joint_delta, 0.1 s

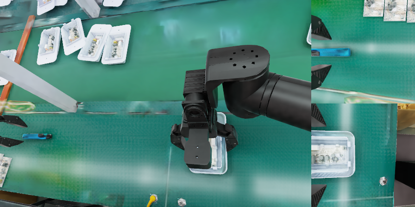R joints -65 -49 86 -111 10 -27 90, 273 -114 41, -24 0 -97, -3 100 1, 108. L joints 63 69 55 -102 176 3 77, 290 558 53, 2 -18 -98, 100 3 1, 51. Camera 156 -204 712, 33 33 -88, 11 -94 -32

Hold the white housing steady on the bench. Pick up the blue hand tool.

R485506530516512492478500 L502513475518501505475492
